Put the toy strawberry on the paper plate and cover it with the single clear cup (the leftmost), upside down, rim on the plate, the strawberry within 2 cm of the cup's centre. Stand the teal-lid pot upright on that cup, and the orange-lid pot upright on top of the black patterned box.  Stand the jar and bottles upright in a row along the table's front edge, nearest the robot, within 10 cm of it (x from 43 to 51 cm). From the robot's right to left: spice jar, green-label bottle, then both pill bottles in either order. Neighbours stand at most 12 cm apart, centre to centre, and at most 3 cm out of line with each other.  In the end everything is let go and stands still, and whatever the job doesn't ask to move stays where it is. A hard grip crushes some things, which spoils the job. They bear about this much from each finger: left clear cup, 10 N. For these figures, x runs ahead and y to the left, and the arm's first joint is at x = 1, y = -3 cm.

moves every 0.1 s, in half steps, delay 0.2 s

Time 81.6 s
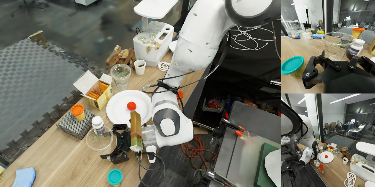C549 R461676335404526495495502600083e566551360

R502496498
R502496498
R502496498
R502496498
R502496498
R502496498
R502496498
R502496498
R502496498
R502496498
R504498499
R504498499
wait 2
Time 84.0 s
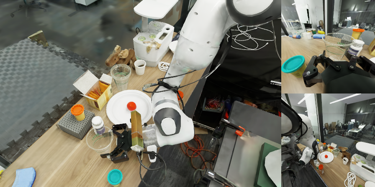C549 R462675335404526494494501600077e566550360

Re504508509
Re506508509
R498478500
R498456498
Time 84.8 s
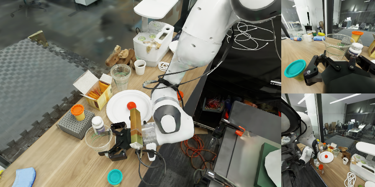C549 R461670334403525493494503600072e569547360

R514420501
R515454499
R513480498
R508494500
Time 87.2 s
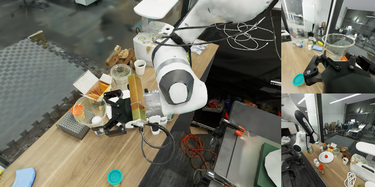C549 R462629337403524492485473595072e585515343

R546482546596452528500
R544484544596452528500
R538484543596452528500
R534482542598450528500
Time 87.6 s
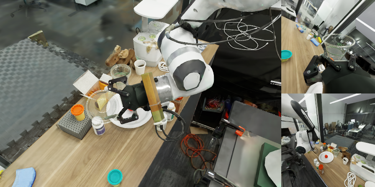C549 R469625344404521481471429565072e590510339

R530484545598450528500
R522484550598450530500
R517488557596454538500
R513492558595454546500
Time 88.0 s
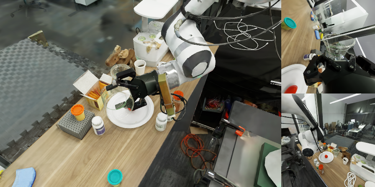C549 R476624351408523470471405515072e592510340

R510500561592456550500
R507510565592456551500
R502518568589454553500
R500524571589454553500
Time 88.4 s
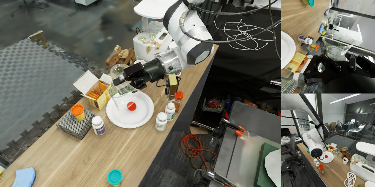C549 R480622360410523462492408462072e594511343

R496532571589452553500
R496538569591452553500
R494554558582456549500
R493568552574460546500e460576563
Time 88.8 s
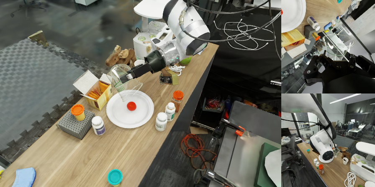C549 R482623370413522455523438425072e593515350

R495588536554470538500e458584563
R495604524539476528500
R494614509528480522500
R492618500523482519500
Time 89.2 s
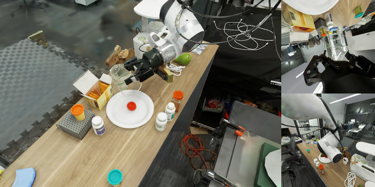C549 R482631378416522451544475414072e590523357

R492610498519482516500
R492604498518484514500
R494576499512486511500
R494550499507488507500
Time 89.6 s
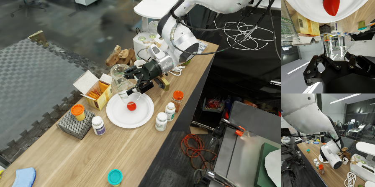C549 R482645378416522450549489413072e587532364

R496530499504488503500
R496518497502488502500
R499514496502490502500
R499516494502490502500
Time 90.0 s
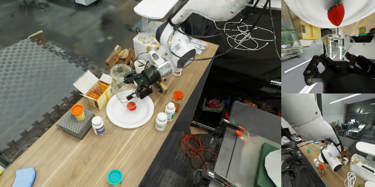C549 R481651379416521450550494414072e585538367

R501516494500492500500
R501514496500494500500
R500508498
R500502502
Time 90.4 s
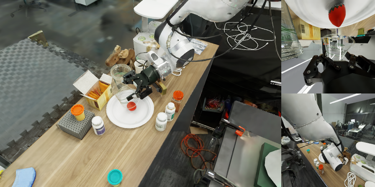C549 R481652378418521447553495415072e584539367

hold
R500496502
R500496500
hold
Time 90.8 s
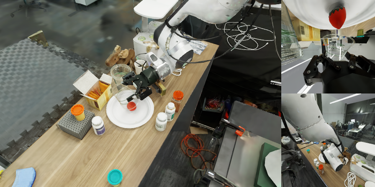C549 R481653378418521446554495416072e583540367

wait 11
R500520498
R500542498
R500566498
R500586500
R497590504
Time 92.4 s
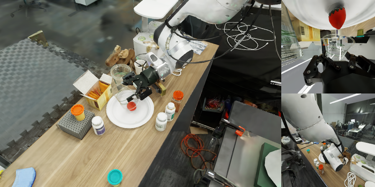C549 R481654378418521446554494416072e583541367

R494586509
R491566513505500503500
R490546516505500503500
R490532516507500504500
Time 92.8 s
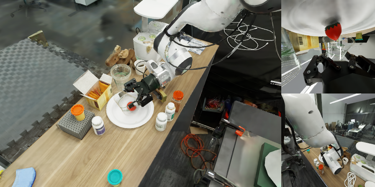C549 R482663376419520446554491416072e582547370

R493524515507500504500
R494522511508500502500
R496522509506500501500
R500528510
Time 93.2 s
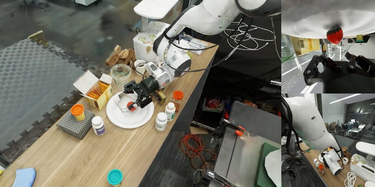C549 R482665377418520446554492416072e581549371

R502530509504500499500
R508528510505498497500
R514522511505498495500
R518522514507498493500e509502506
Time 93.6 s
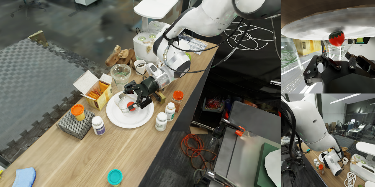C549 R482668378418521447553494416072e581551371

R521522515506500491500e511498506
R521522515506500489500
R523522515506502489500
R516516510504502491500
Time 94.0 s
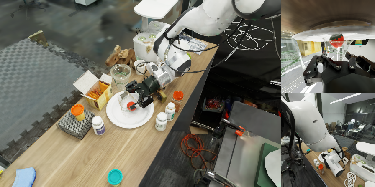C549 R484669380419523446554495416072e581551372

R512510502504502493500
R508504500501500494511
R507502497501500496511
R507500495499500496509
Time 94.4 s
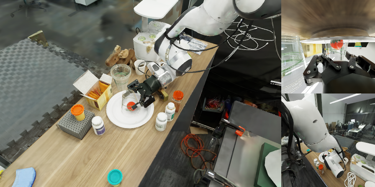C549 R485671382419527447554496416073e582551372

R505498495
R505496495
R505496495
R503494495
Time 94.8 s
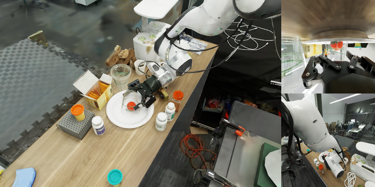C549 R486672382420528447554496416083e582551372

R503494496
R503494496
R503494496
R500494498
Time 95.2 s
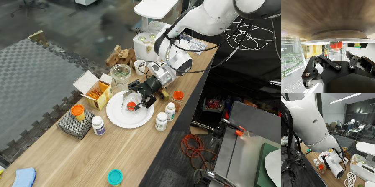C549 R486672382420528447554495416083e582551372

R500496500
hold
hold
hold
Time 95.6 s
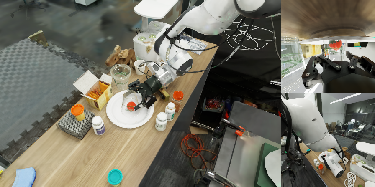C549 R486672381420529447554494416083e582550372

hold
R505478505
R511456508
R518416512
R524382513
R521376506494494478500
R517384495488490457500
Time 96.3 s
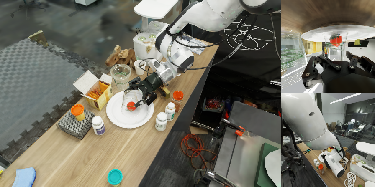C549 R487666383420529448553494415083e583546370

R506404483483486431500
R495426476483484415500
R480448469485486405500
R466462468488488401500
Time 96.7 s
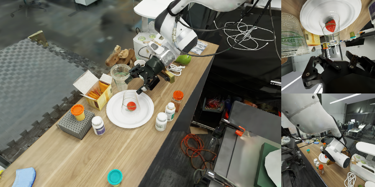C549 R490650384430541441555477419083e585533363

R448480467501504404500
R438492463515516405500
R430502455527524408500
R423504449533526407500
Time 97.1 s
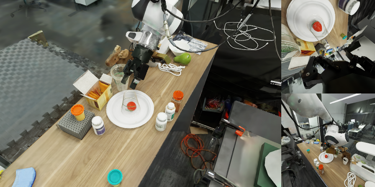C549 R486643378460566437539450423083e578526352

R413504445543536421487
R407506448552546435487
R419512459552544458490
R435514468547540471500e460504424
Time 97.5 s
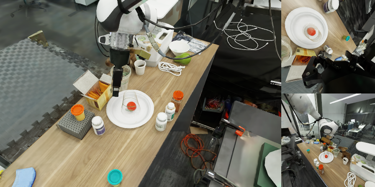C549 R476642368487588454504454411076e569524338

R449512479543536480500
R460512486540536484500
R461532482542536486500
R457552473542536486500
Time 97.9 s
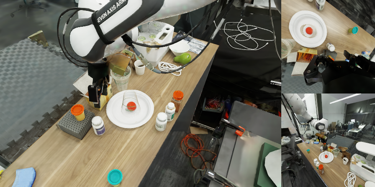C549 R465643361495598479480478404070e562524326

R464574476531524488500
R474590487520514492500
R483572505511506494500
R488548520507504497500
